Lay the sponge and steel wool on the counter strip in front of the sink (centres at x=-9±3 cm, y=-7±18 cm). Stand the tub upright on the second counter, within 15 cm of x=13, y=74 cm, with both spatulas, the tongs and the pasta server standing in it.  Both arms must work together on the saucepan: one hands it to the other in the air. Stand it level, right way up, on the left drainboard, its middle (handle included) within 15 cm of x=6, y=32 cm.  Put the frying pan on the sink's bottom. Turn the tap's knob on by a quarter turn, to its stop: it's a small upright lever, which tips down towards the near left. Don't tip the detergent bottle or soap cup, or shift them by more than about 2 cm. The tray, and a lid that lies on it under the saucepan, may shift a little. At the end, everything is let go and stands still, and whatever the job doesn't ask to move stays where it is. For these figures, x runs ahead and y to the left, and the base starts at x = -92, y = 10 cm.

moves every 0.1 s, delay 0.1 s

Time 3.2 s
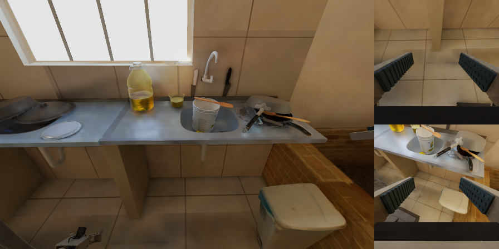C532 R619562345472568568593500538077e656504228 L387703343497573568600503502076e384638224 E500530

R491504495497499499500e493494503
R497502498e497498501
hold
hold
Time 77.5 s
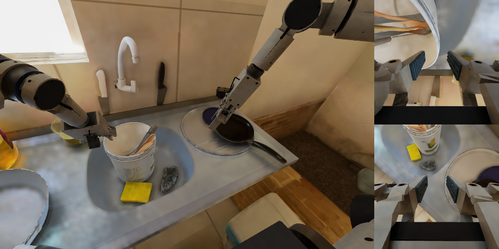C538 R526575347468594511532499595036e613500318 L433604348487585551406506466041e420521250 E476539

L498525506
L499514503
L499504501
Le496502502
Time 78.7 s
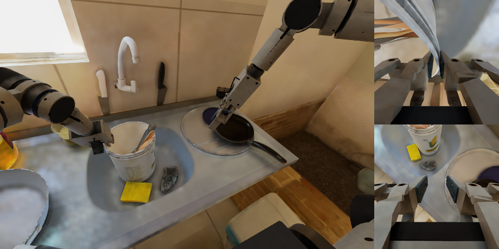C538 R526575347468594511532499595036e613500318 L433610350486585551406505466010e420525252 E476539

L500500500500500500490
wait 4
R500500500500500500540 L501484500502500495490
R500500500500500500540 L502468499504500489490
R500500500500500500529 L497457490503500491490
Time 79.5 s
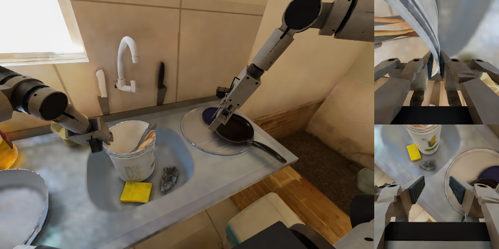C538 R526575346468594511532499595056e613500318 L433606350491585553407511466010e416521250 E476539

R500500500500500500511 L492453480501500496490
L490452475
Re499496494 L488453473499500500490
Re499495494 L486455472
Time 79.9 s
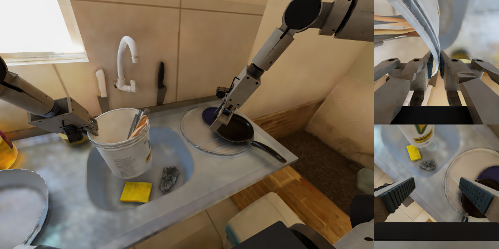C538 R526575346468594511532500595076e612500317 L429584339496585552408517466010e407507239 E476539

R500499500 L485456471500499499490
L483458470
L481459469500498500490
L476464468501497500490e490479463
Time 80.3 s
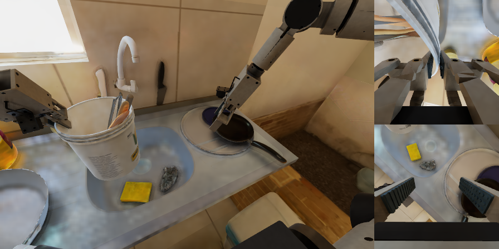C538 R526575346468594511532500595076e612499316 L421567326496586551408517464010e400497225 E476539

L471469467501497500490e487481460
L465476466500497500490
L462482467501497500490
L460489468501496500490
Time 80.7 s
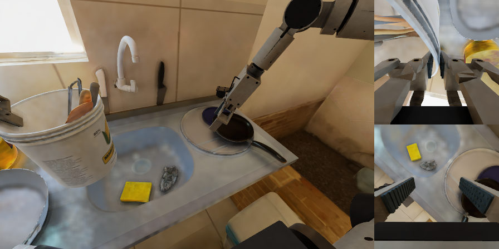C538 R526575346468594511532500595076e612499316 L409558313493585552410517460011e394491211 E476539

L458493469500495500490
L457496469500495500490
L456497470501496500490
R499500500 L456497470501496500490
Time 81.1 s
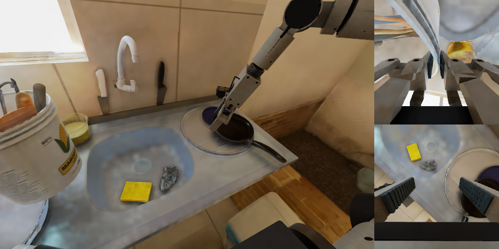C538 R526575346468594511532500595076e612499316 L390556299489585551413517454011e383490197 E476539

L457497470500496500490e483504467
L457497470500496500490e485505467
L456497470501496500490
R486505495500498500500 L456498471501496500490
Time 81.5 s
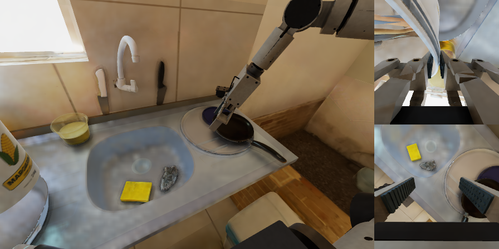C538 R526575346468594511532500595076e611499316 L370555286486585550416517448011e374493183 E476539

R473509490500496499500 L456498471501495499490
R463512485500494498500 L456498472501495499490
R455515483500493498500 L455499473500496500490
R453516482499493498500 L454500474500496500490e489511480
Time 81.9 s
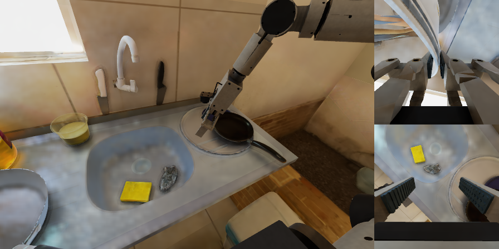C538 R513579342469595509525499597076e600500318 L350555274483585549420517442011e365499172 E476539

R454516482499493498500e452505497 L453501476501495500490e490511482
R454516482500492499500e452507494 L452501477501494500490
R454516483500493498500 L453501478500495500490
R455518483499493498500 L452502479500495500490
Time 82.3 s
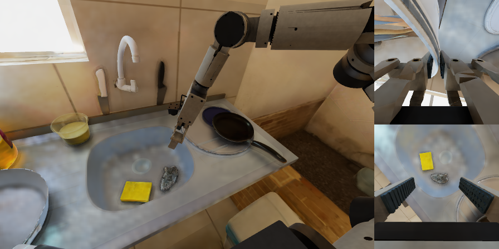C538 R490587334471596505514499599076e576504317 L326556262478585547425517435011e359505165 E476539

R455519483500493498500 L451504480501495500490
R457525484500494498500 L451507483501496500490
R460530485499494499500 L451509486500496500490
R468537488499495499500 L451514491500496500490
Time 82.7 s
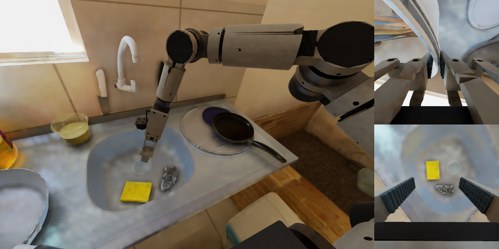C538 R474596328472596502505500600076e559513316 L307558255475585546430517431011e353510165 E476539

R473543490500497499500 L451519496
R481547494 L452523500500498500490
R488550496 L453525502e485511524
R491551498 L474514501e493505516
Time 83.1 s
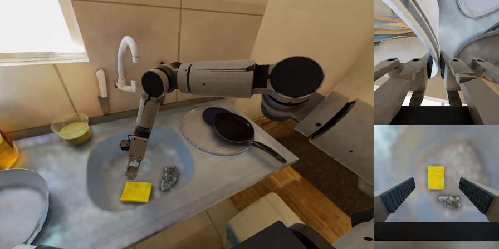C538 R463618325473596501501499600076e547527316 L283568255473585546432517428011e347516171 E476539

R491551498 L494504500
R495529498
R499507498
R500499500
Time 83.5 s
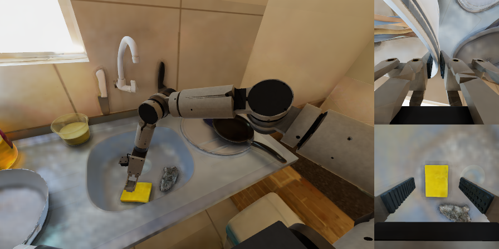C538 R461630325473596501501500600076e543536317 L282569254473585545433517428011e345517173 E476539

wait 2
R502514500 L501513498497500502490
R504529499 L503527496494500505490
R505535499 L503524498496500503490
R504536500 L501517500
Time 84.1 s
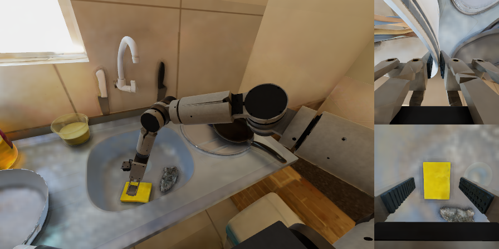C538 R461638325473596501501500600076e543539318 L282576254469586541432510427011e345518172 E476539

R501532500 L500509500
R499527499
R500514499
R501503500
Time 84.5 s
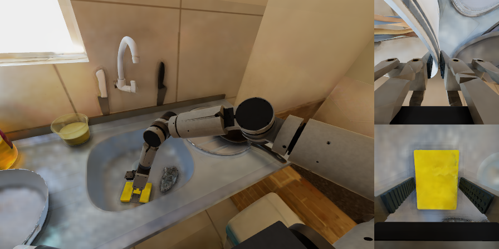C538 R462651325473596501501500600076e541547319 L282580254470586540432510427011e344519171 E476539

hold
hold
R500500500500499500460 L500500500500500500531
R500500500500499500460 L500500500500500500531
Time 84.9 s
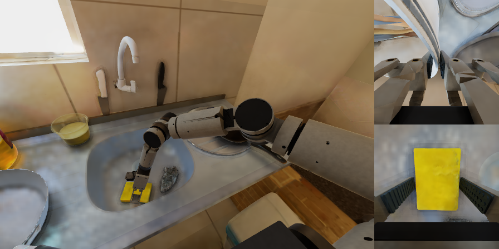C538 R462651325473596500501500600069e541547319 L282580254469586540432510427016e344519171 E476539

R500499500500500500460 L500500500500500501525
R500499500500500500460 L500500500500500501507
R500500500500500500460
R500500500500500500460
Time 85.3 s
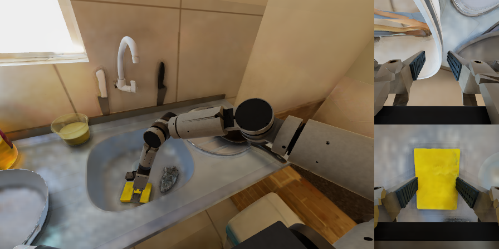C538 R462651325473596500501500600063e541547319 L282579254469586540432510427041e345518170 E476539

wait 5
R500483500 L503486496
R500467500 L506472493
R500455499500497500490 L507463487
R502447496500494500490 L509459481
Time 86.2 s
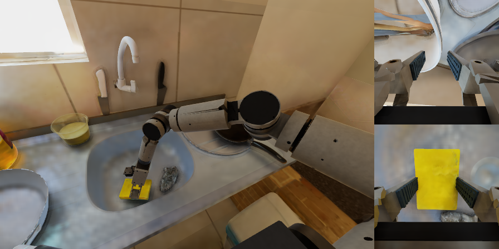C538 R462641324474597500500500600063e543541319 L284572251469586540432510427041e347516169 E476539

R503445495500491500490 L510462472
R504445494501490500490 L511467466
R508449487501489501490 L511469464
R513452480500488501490 L510469463
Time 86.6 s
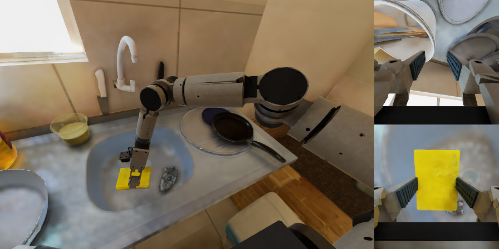C538 R464618321475597496486500599063e547528317 L289557238469586540432509427041e353511163 E476539

R521467470500488500490 L506482480
R526482462500488500490 L501495496e505495499
R530494459500490500490 Le503496502
R531502458500491500490e520474491
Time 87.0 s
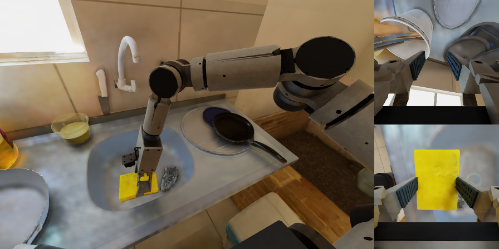C538 R474607307475597491468500595063e555516316 L291550231469586541432510427041e357509159 E476539

R522512469500494500490e510484492
R515521482501497500490
R509524489
R504524494
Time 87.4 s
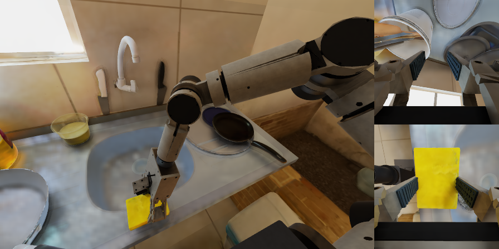C538 R482613295476596490461500592063e560511314 L291550231469586541432510427041e357509159 E476539

R502514497
R501504499
hold
hold
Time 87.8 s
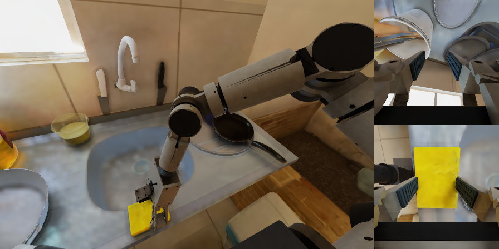C538 R483618294476596490461500592063e559512314 L291550231469586541432510427041e357509159 E476539

hold
R500500500500500500514
R500499500500500500514
R500499500500500500512
hold
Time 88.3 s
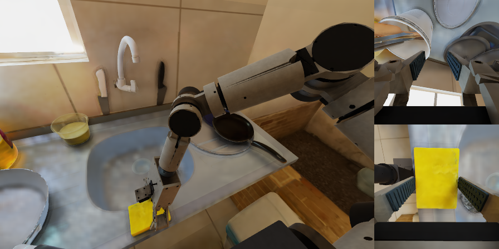C538 R483618294476597490461500592074e559512314 L291550231469586541432510427041e357509159 E476539

R502485501
R503471502
R504466516502493498500
R506465529504486496500
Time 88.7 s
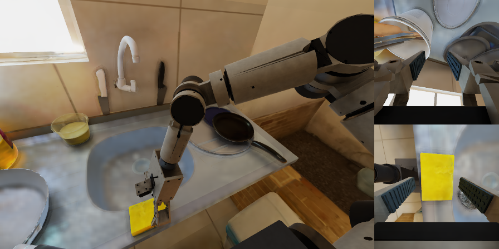C538 R484610295477597490458500591076e561510314 L291550231469586540432510427041e357509159 E476539

R505477543505480495500
R505490553507474493500
R505511551506476493500e481521504
R504528548505478494500e481525506
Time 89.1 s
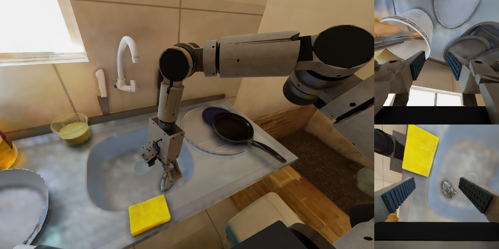C538 R487603315489599493431497572076e559514317 L291550231469586541432510427041e357509159 E476539

R505541540505483495500
R504549531504487496500
R504552528503488496500
R503553527502489496500
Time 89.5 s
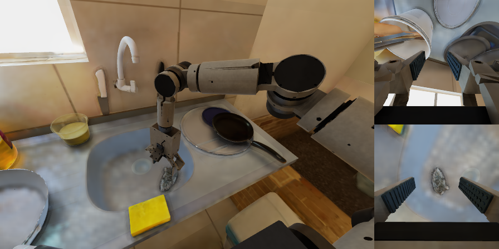C538 R489621332497600499414498552076e552526320 L291550231469586541432510427041e357509159 E476539

R502531515501494498500
R501508502
hold
hold
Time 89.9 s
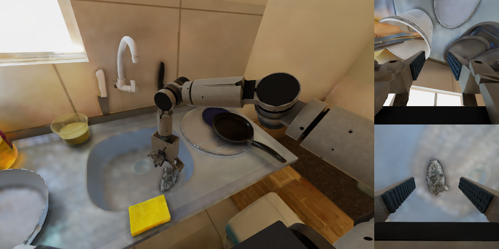C538 R490631337500600500411500545076e549534323 L291550231469586540432510427041e357509159 E476539

hold
R503513504500499500500
R507527508500498500500
R507534507499498500500
R506535506499498500500
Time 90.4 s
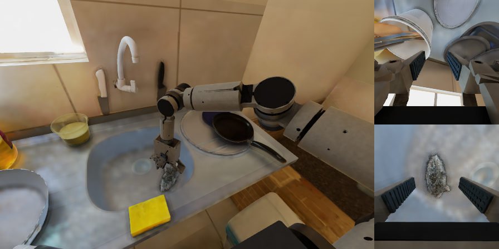C538 R491641340500600500410500543076e550539325 L291550231469586540432510427041e357509159 E476539

R504531503
R502526500
R501514500
R500504500
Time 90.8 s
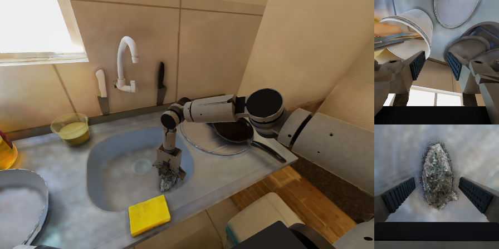C538 R493651341500600500409500543076e549545327 L291550231469586540432510427041e357509159 E476539

hold
hold
R500500500500499500460
R500500500500499500460
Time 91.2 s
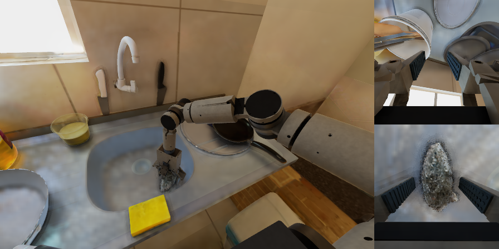C538 R492651341500600500409500542072e549546327 L291550231469586540432510427041e357509159 E476539

R500500500500500500460
R500500500500500500460
R500500499500500500460
R500500500500500500460
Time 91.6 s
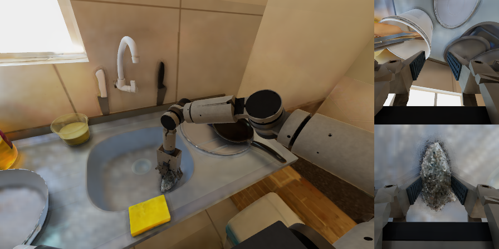C538 R492651341500600500409500542050e549545327 L291550231469586540432510427041e357509159 E476539

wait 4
R500483500
R500466499
R501454498500502500490
R503447497500504500490
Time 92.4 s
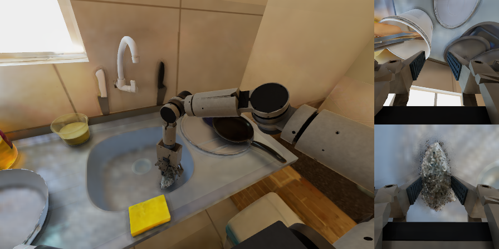C538 R493639340500600499410501543050e551537326 L291551231469586540432510427041e357509159 E476539

R504445496501505501490
R505446494501506501490
R510449487500507500490
R515452482500507500490
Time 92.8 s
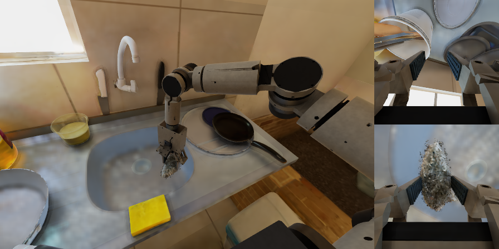C538 R495619337500600499413500550050e556524323 L291551231469586540432510427041e357509159 E476539

R523467472501507500490
R530481463501507500490
R534493460500505500490
R534501460500505500490
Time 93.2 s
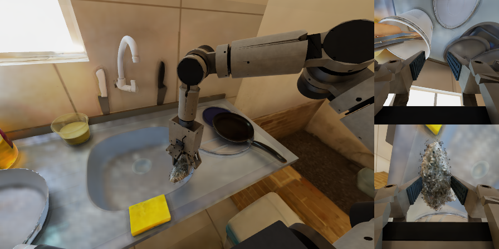C538 R506607323500600500419500558050e566510318 L291551231469586540432510427041e357509159 E476539

R525512471500504500490e515482488
R516520481e505492492
R510523489
R505524494
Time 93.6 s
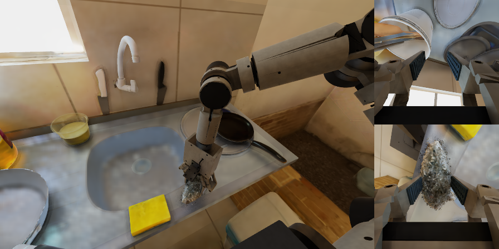C538 R515613312499600500421500562050e572504315 L291551231469586540432510427041e357509159 E476539

R502514498
R501503500
hold
hold
